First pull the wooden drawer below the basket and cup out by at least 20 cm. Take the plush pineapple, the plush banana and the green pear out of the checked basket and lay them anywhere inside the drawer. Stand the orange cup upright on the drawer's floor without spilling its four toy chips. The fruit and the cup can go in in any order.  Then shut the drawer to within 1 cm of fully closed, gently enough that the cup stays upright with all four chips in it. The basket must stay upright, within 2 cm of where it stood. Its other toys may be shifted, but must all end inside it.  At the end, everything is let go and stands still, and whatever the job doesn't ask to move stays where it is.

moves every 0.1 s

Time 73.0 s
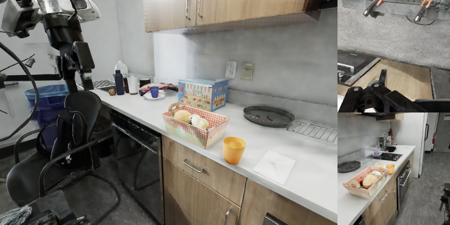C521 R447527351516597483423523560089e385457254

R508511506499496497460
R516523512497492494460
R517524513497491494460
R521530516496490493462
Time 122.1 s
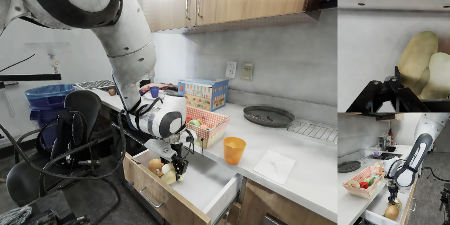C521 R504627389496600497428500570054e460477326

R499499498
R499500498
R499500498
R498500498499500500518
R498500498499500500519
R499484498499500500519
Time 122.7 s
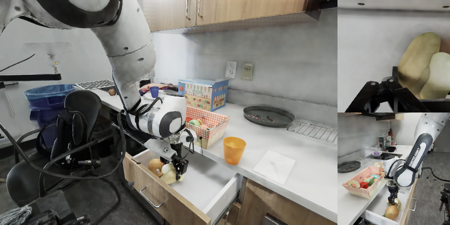C521 R504627389496600496428500569064e459477325

R499469498499500500512
R500451498500500500500
R499438499501499499500
R498428501503498499500
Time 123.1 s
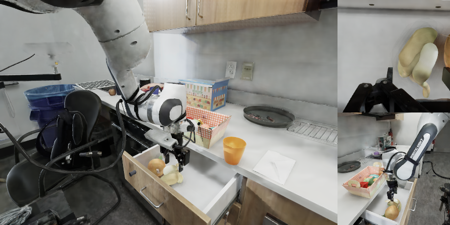C521 R506614390499600496428502569073e455470321

R496422501504496499500
R496420502505495499500
R498420502506494499500
R503423507507493499500
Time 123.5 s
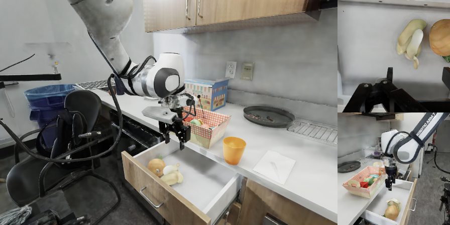C521 R507589392504600501425502566073e445460312

R508426511507493499500
R518435522507492498500
R527442534508491498500
R532460541507492499500
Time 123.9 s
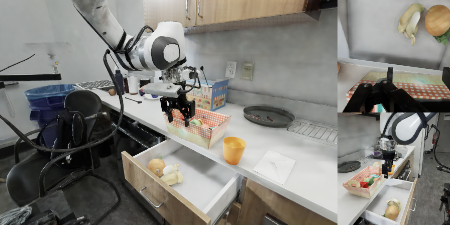C521 R512568397509599507421503561073e439455307

R534477543507493500500
R534490543506493501500
R529500538504494502500
R527506536504495502500
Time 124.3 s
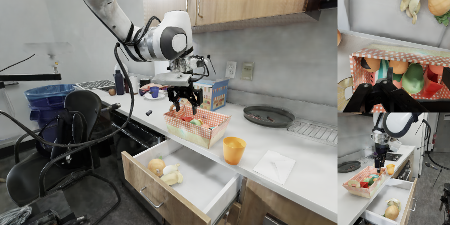C521 R520562406512598512418503557073e442457309

R525508533503496502500
R523508530503496502500
R521508527503496502500
R519507524502496502500
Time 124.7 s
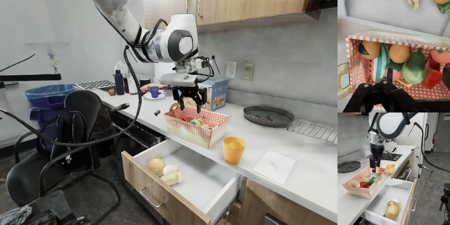C521 R524563412512598515417502555073e447461313

R516507521502497502500
R515506519502497502500
R514506518502497501500
R513506517501497501500
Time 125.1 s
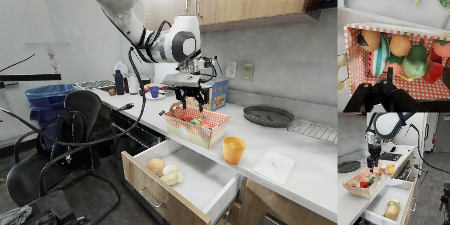C521 R527563415512598516416501555073e449463315

R513506517501497501500
R511506515501497501500
R509507512501497502500
R508506510500497502500
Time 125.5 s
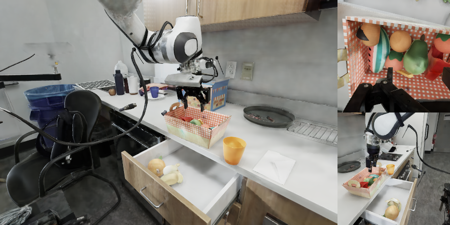C521 R529563417512598517416501554073e450464316

R507506509500497502500
R506505509
R506506508
R505505507
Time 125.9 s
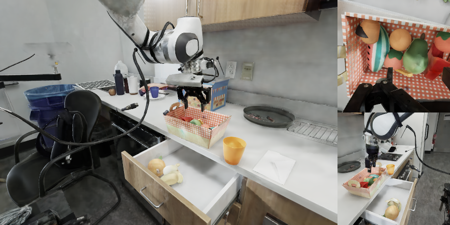C521 R529564418512598517415501553073e451465317

R504504505
R503502503
hold
hold
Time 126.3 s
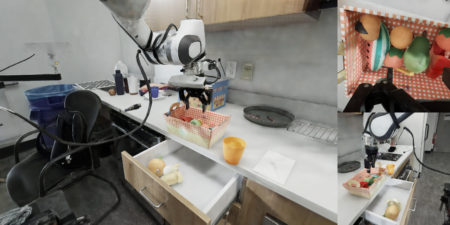C521 R531565419511598517415500552073e453467318

R498498499
R498499499
R498499498
R498499498
R498499498
R498499498
R498499498
R498499498
R498499498
R498499498
R498499498
R498500498
R499500498
